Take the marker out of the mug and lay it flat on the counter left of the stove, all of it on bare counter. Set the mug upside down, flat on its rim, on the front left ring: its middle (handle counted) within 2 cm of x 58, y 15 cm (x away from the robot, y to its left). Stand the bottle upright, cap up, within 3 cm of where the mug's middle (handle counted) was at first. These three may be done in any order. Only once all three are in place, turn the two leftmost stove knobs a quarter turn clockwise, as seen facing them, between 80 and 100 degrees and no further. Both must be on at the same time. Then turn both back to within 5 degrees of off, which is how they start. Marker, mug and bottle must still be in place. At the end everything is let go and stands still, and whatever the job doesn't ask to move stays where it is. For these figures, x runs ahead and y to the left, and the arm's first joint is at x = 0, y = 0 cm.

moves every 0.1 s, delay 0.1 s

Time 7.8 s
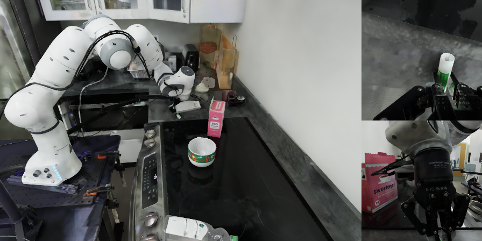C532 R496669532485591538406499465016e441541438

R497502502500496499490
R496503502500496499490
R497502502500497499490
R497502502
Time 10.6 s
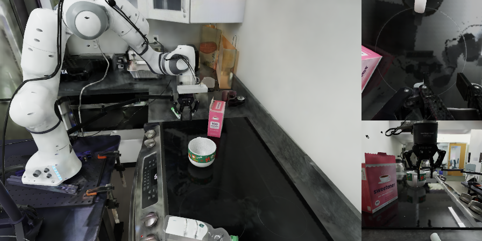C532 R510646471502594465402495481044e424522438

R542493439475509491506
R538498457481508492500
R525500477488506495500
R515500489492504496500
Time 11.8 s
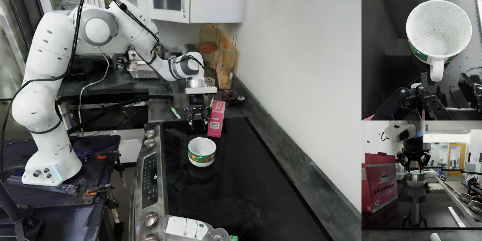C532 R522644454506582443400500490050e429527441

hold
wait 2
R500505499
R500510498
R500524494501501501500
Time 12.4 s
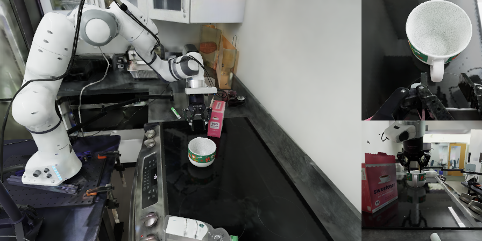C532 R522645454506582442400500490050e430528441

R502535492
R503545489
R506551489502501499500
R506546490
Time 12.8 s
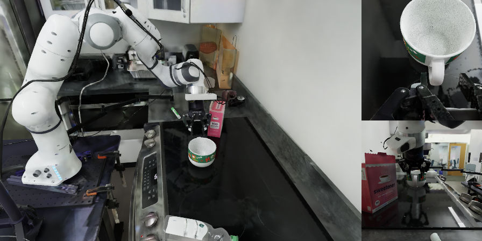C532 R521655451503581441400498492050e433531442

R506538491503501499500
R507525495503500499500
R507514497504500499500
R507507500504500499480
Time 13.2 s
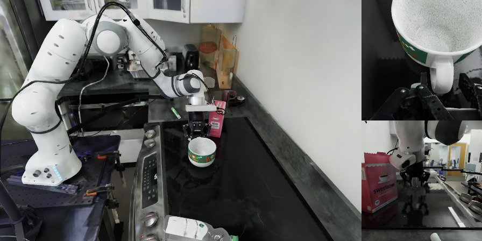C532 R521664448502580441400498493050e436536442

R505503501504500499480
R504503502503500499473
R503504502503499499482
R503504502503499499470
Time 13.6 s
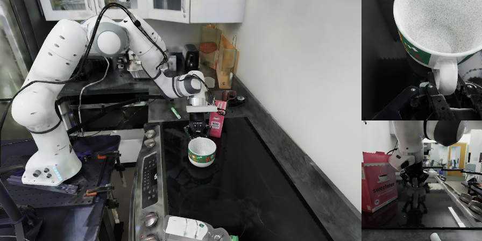C532 R522664448503581441400498493021e437536442

R502503501503500499479
R501496499502500500479
R500490498502500500481
R500473497502500500481
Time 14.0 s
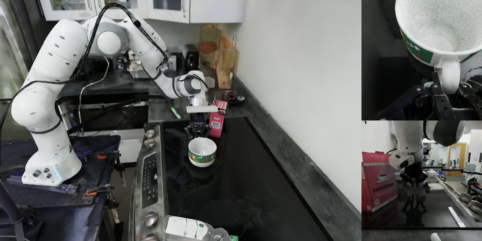C532 R523664448503581442400499493019e437536441

R499455495502499500481
R498437494
R495422493
R488417498504499503490
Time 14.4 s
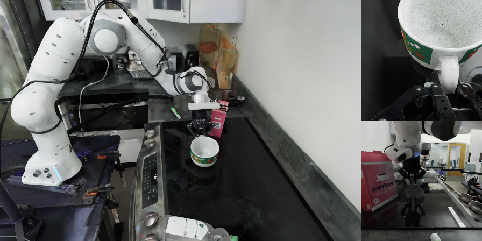C532 R526655447506582443400503493019e434532439

R482419503508499505490
R476433518518498506490
R473446529526498507490
R471464540533497507490
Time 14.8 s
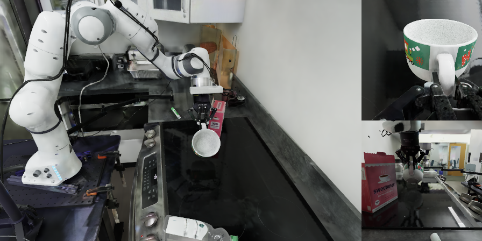C532 R525637452503590456400501495019e427523434

R472477547537496506490
R473487551539496505490
R473491553540496505490
R474492554540496504490
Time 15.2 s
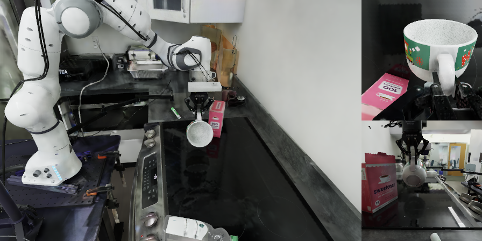C532 R520634468498600495400498495019e422518429

R475491555541496503490
R477490553539496502490
R478489551537496501490
R482489540529497500490
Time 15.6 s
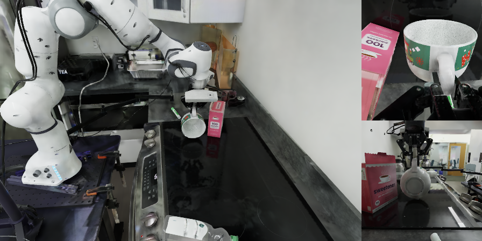C532 R515635485494593535400497493019e421517424

R487490532523497499490
R492491520514497499490
R495491513509498498490
R497491509505498498490
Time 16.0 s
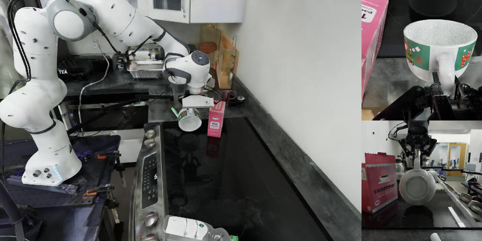C532 R513635491493586550400497492019e422517422

R497490508504498498490
R497490507503498498490
R497490507503498498490
R497491505503498498490
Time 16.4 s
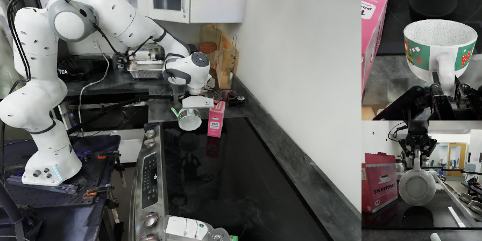C532 R513634492494585552400498491019e422518421

R498492502
R498494499
R498495498
R497497498
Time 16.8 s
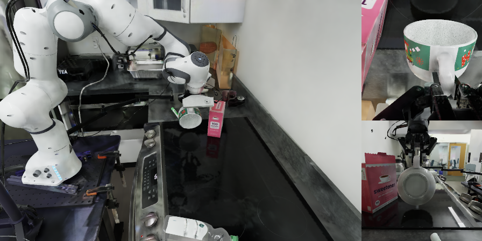C532 R513633493494584554401500490019e421517421

R496499499
R497500499
R498501499
hold
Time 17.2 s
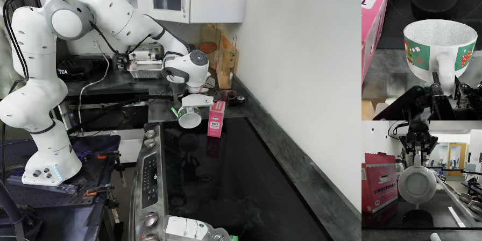C532 R512632493494584553401500490019e421517421

hold
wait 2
R501501497502500501490
R502503494504500501490
R503508484509500501490
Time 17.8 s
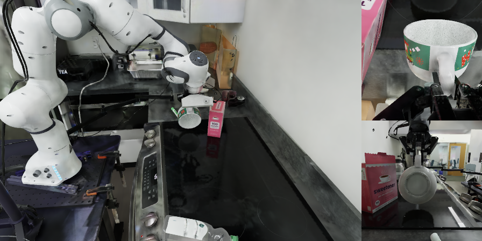C532 R513632492495584554400500490019e421517420

R503513477513500502490
R503517470516499503490
R503519467518499504490
R504519468519498504490
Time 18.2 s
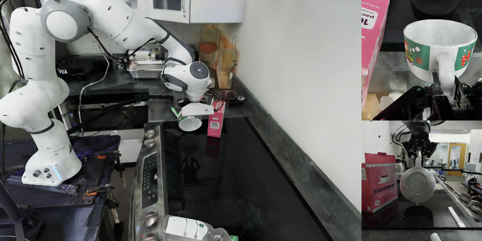C532 R513635483495576564400501492019e422517415

R505518470520498504490
R505521471518498503490
R505526471516498503490
R506533472511498503490
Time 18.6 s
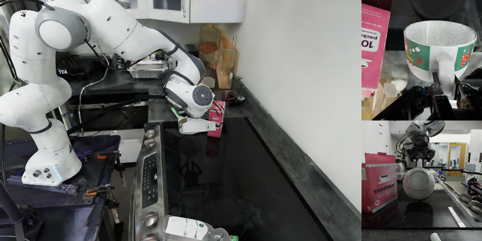C532 R513637473494564577400501491019e425521407

R506539472507498503490
R505546474503499502490
R504552474
R501556478498497502490
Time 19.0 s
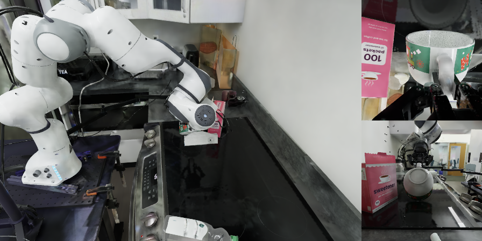C532 R516642464496558581400502493019e428525401

R499556483497496502490
R498553488497496502490
R498549492497497502490
R499545493496497502490
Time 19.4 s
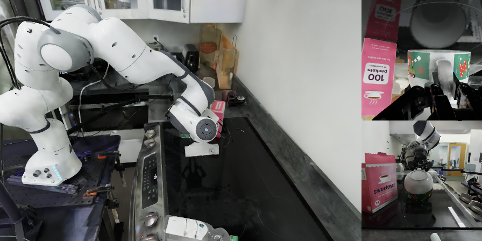C532 R516650459495558581400501493019e432529397

R499541494496497502490
R500537495496497501490
R499533497496497501490
R499532497496497501490
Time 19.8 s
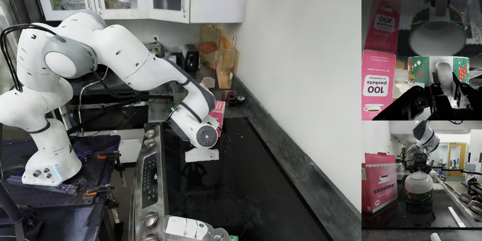C532 R516654457495559581400501493019e434532396

R499532497496497501490
R499532498496497501490
R499531498496497501490
R499530498496497501490
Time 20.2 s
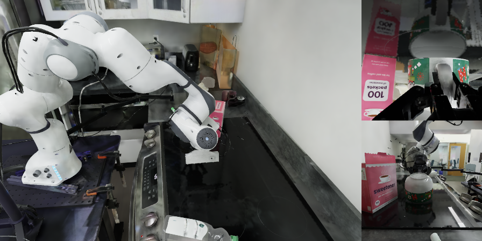C532 R516656456495559581400501493019e435533395

R499528499497497501490
R499527499497497501490
R498525500497497501490
R498524500496497501490
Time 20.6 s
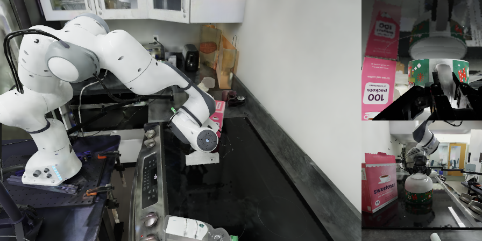C532 R516657456495559581400501492019e436534395

R498524500496497501490
R498523500496497501490
R498521500497498502490
R498516501
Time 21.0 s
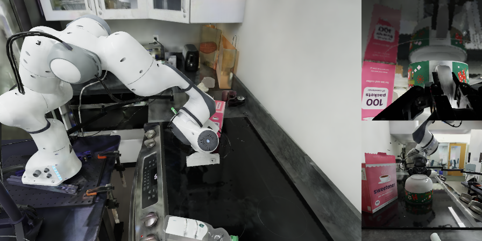C532 R516661456493561579400501490019e437536395

R499509500
R500503500
R500500499
hold
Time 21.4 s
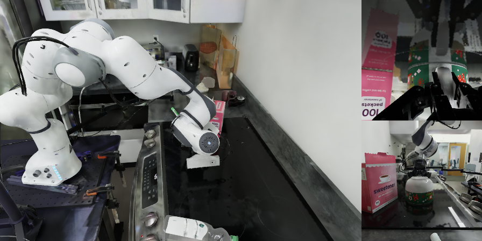C532 R516663457492561579401501489019e438537396

hold
hold
R500500498500501501527
R500500498500501501527
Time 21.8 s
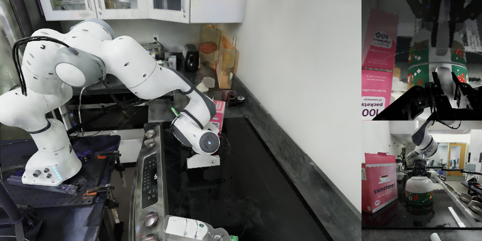C532 R516663457492561579401501489019e438538396

R500500498500501501527
R500499499500501501520
R502490496500501500511
R503482492
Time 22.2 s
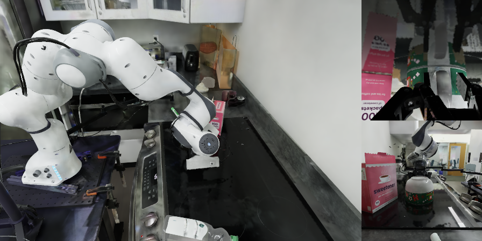C532 R516664456492561579401499490046e438538395

R503466479499502500500
R501451467497503501500
R498445450491511505505
R494444439486519509505
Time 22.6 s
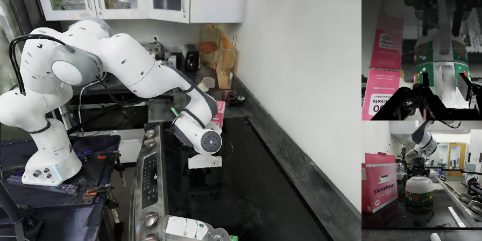C532 R520658449495564577400499495046e435533396

R487458433478528513509
R481471431472535516505
R479484432467540517510
R478490434465542517506
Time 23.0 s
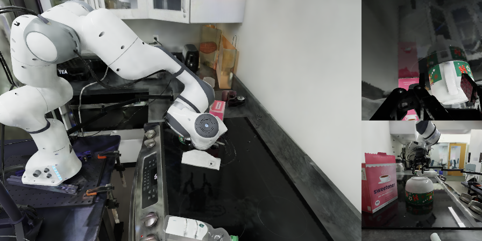C532 R521649427506580559405486529056e425523400

R479493436465543517510
R480493439467542516506
R483493456476531511505
R485494456478531510506
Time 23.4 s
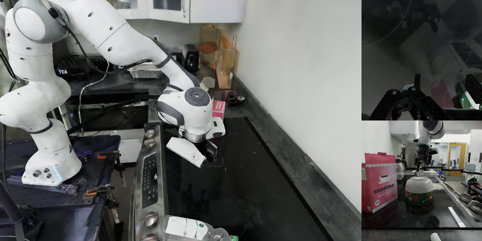C532 R518649409507596525428487568066e419516407

R487496468484523507505
R487497459481527509500
R489496470486521507500
R489496460480527510506
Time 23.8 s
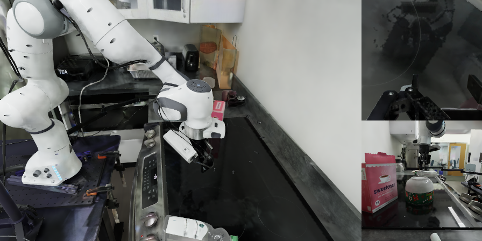C532 R516649398503600506448497585072e419516410

R489495451476533513506
R490496439471540517510
R493499434469543518500
R497502429469542518508
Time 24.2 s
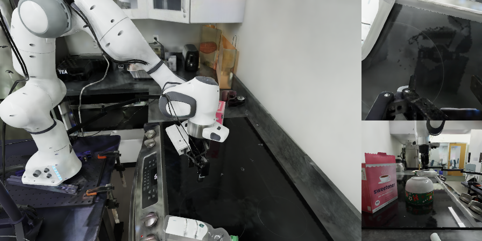C532 R512647382487597482479515597083e423519412

R500505426469541517500
R503508427474534515505
R506509430479528513500
R506509445486519509500
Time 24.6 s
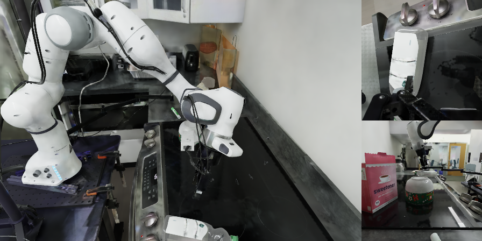C532 R511648361463586466510540591087e434529413

R505507458491513507500
R502504477495507505500
R499500489498505504500
R496498496500503504500
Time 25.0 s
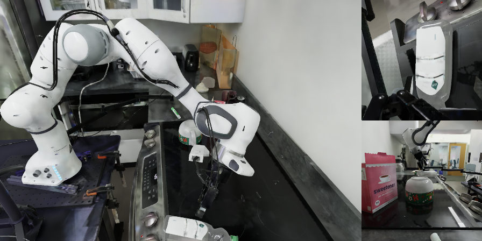C532 R513650351457582462517549586087e442537411

R494497499501502503500
R493497499501502503500
R492498500502502503500
R493499500502502503500
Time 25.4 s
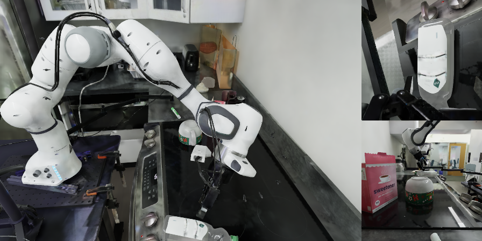C532 R513649351456581462517549585087e442538411

R496500500
R499502501
R500502502
R501502503
